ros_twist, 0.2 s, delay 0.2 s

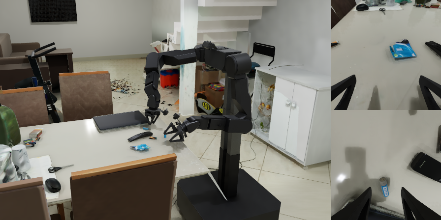R 441 -71 57, 14 5 -99, 72 68 14, 45. L 435 216 82, 92 -4 -40, -4 -100 0, 99. Camera 994 1682 813, -33 -88 -34, -94 35 0

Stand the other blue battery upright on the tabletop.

right_twist: {linear: {x: 0.016, y: -0.031, z: -0.039}, angular: {x: -0.37, y: -0.13, z: 0.25}}
right_gripper: {position: 0.046}
left_twist: {linear: {x: 0.000, y: 0.000, z: 0.000}, angular: {x: 0.00, y: 0.00, z: 0.00}}
left_gripper: {position: 0.099}
